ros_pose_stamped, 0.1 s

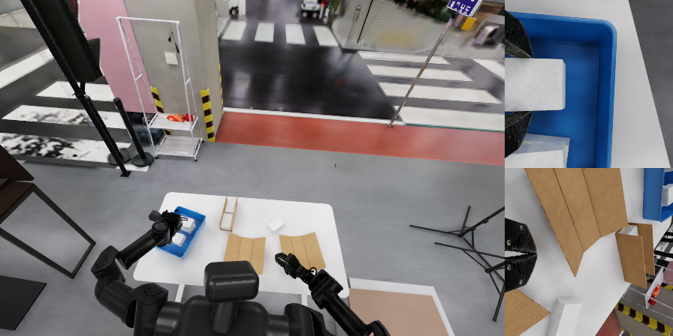R 400 -197 94, 59 56 -58, 78 -59 21, 0. L 448 408 72, 2 17 -98, 98 -22 -1, 59. Camera -95 -68 1330, 68 5 -73, 10 -99 3
right_pose: {position: {x: 0.4003, y: -0.1967, z: 0.0943}, orientation: {x: -0.774, y: -0.436, z: -0.445, w: 0.114}}
right_gripper: {position: 0.0000}
left_pose: {position: {x: 0.4483, y: 0.4084, z: 0.0724}, orientation: {x: -0.778, y: -0.622, z: -0.064, w: 0.061}}
left_gripper: {position: 0.0590}

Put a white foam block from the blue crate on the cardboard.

right_pose: {position: {x: 0.4002, y: -0.1964, z: 0.0946}, orientation: {x: -0.774, y: -0.437, z: -0.444, w: 0.114}}
left_pose: {position: {x: 0.4550, y: 0.3678, z: 0.1215}, orientation: {x: -0.835, y: -0.543, z: -0.072, w: 0.048}}
left_gripper: {position: 0.0462}
